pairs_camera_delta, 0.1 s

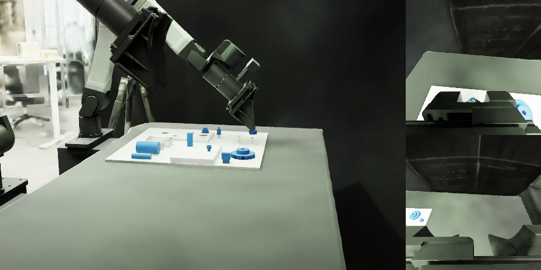R -80 -87 810, 74 67 3, -15 21 -97, 73. L 133 -24 1341, 75 65 8, -9 23 -97, 13. Camera 333, 0 -97 -22

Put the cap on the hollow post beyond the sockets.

R: position x=+0 y=+0 z=+0 | L: position x=-1 y=+2 z=+1 rotation rx=+0.2 ry=+0.2 rz=+0.6 grip=-13
